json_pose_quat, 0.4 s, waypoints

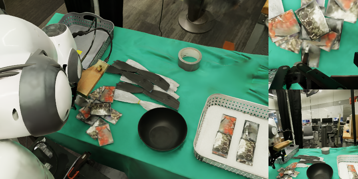R 342 250 76, 2 -6 -100, -99 -15 -1, 78. Camera 10 -227 961, 45 32 -83, 58 -82 0
{"arm": {"position": [0.342, 0.250, 0.076], "rotation": [0.018, 0.758, -0.651, 0.028], "gripper": 0.078}}

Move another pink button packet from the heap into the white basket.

{"arm": {"position": [0.380, 0.203, 0.054], "rotation": [-0.051, 0.891, -0.450, 0.009]}}
